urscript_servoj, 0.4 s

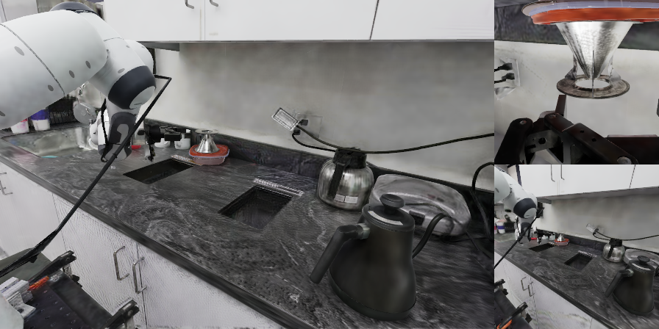R joints -7 61 53 -99 -140 78 127, 736 230 128, 83 -55 -3, 55 83 0, 88. Camera 2 -500 379, 80 48 -35, 53 -85 6
servoj([-0.1263, 1.0628, 0.9213, -1.7351, -2.4425, 1.3618, 2.2175])
rq_move(0)

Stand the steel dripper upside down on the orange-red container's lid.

servoj([-0.1565, 0.9589, 0.9538, -1.8429, -2.3982, 1.3379, 2.2217])
